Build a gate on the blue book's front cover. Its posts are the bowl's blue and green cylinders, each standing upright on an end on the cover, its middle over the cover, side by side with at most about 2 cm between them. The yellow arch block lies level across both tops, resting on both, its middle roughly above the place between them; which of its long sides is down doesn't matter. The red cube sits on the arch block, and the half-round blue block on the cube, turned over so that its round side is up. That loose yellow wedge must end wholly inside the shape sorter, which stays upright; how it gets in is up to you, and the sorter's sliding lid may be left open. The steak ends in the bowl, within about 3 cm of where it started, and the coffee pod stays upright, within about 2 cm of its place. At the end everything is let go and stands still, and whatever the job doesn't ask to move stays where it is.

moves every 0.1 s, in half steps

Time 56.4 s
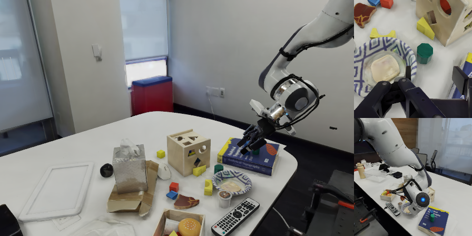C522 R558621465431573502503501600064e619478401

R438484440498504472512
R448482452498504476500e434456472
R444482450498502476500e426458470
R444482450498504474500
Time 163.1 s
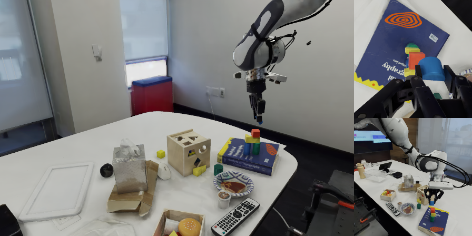C522 R582597486513599493498493400035e596468392

R504510524500498438490
R504510526500498438490
R502510528502496436490
R502508532502496436490
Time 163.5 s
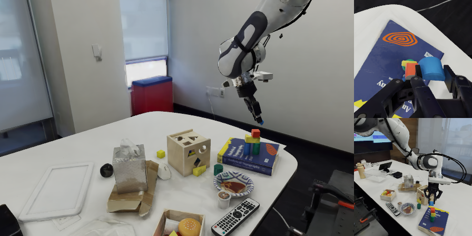C522 R583598485543589489498489401035e584477394

R500508532504496436490
R500506534504494436490
R498506534504494436490
R498506536504494436490
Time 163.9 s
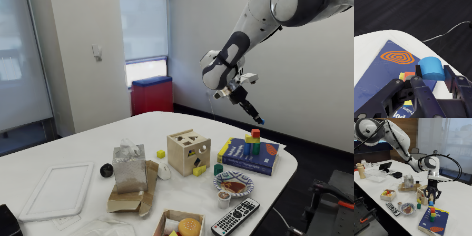C522 R583598484567573487497485401035e574490396

R496506536506494436490
R494510536506492438490
R492514536506492440490
R490522536508492456490
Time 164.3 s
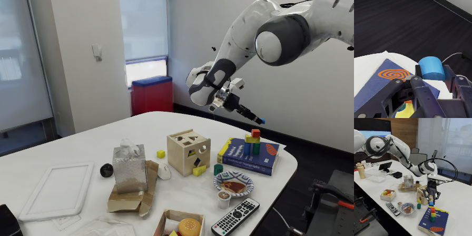C522 R584598485585551486494483402035e568508397

R490528536510492470490
R492526534510492482490
R494518532508492488490
R494512528508492492490
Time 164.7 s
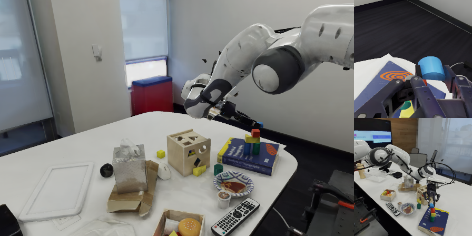C522 R583603486589544487494485401035e567522397

R496512526506494494490
R498514524506494494490
R500510522506494496490
R500508522506494496490
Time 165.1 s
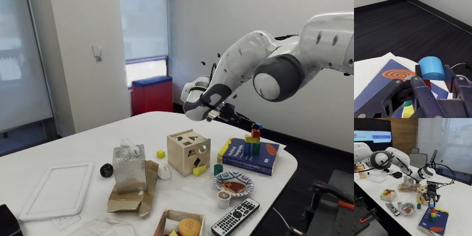C522 R583605487589543488494485401035e568526398

R500502520504494496490e508526502
R500500520506494496490
R500498518504494496490
R500500518504494496490
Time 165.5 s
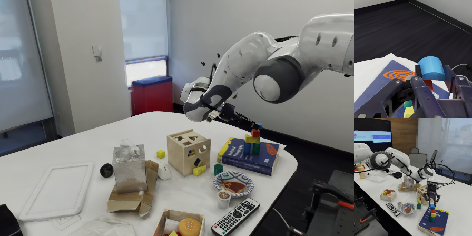C522 R583605488590543489495486401035e568527398

R498502514504496498490
R498504510
R498504504
hold
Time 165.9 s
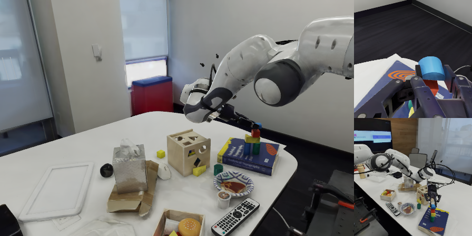C522 R583605489590542491496487401035e569529398

hold
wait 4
R500504498
R498510498
R498514498
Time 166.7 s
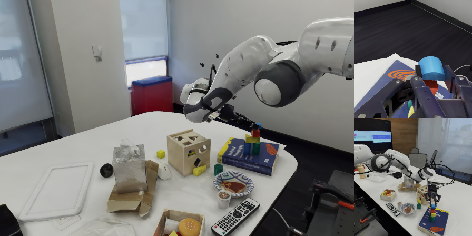C522 R582605489590542491496487401035e569530398

R498514498
R500512500
R500506500
hold
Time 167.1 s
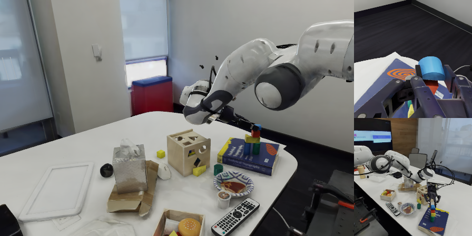C522 R582607489590542491496487401035e569532398

hold
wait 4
R500502500500500500527
R498502500500500500527
R498502500500500500527
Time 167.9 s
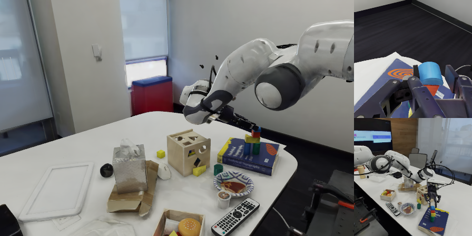C522 R582607489590542491496487401045e569532398

R500502500500500500521
R500502500500500500512
hold
hold
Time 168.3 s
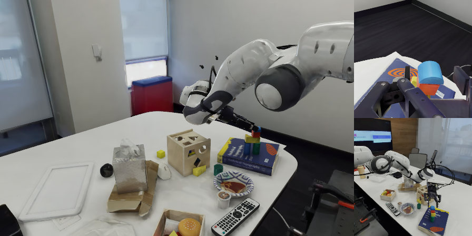C522 R582607489590542491496487401062e569532398

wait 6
R500468498
R500438498
R484422496502502506500
R468416492502502512500
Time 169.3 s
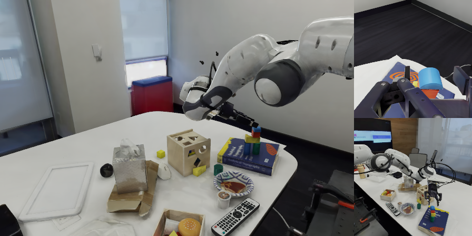C522 R582601490590543491496489401062e569528398

R440442486502504524500
R418474478504504534500
R420498476504504534500
R414512476506506536500
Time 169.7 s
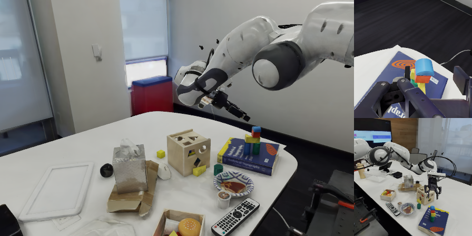C522 R571596490583555491495490401062e567520398

R410518476506506538500
R418518478506506534500
R414514480508508536500
R410514480508508538500
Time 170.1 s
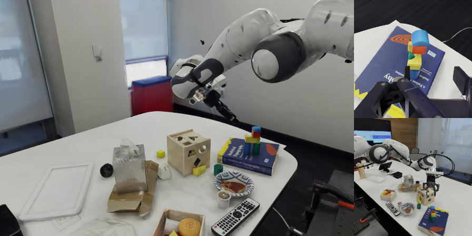C522 R560599488574566491495492400062e566516397

R418512480508508536500
R414510478506508538460
R410510476506508540460
R418510476506508536460
